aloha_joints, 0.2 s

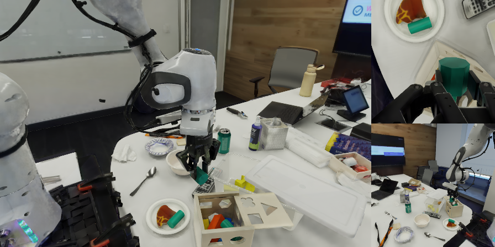R joints 28 12 -37 -149 16 159 65, 438 -91 227, 3 -2 -100, 100 4 3, 37. Camera 137 -514 651, 46 76 -45, 86 -51 0
[0.490, 0.210, -0.639, -2.599, 0.272, 2.783, 1.127, 0.42]

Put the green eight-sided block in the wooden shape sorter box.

[0.391, 0.276, -0.655, -2.484, 0.347, 2.679, 1.127, 0.00]
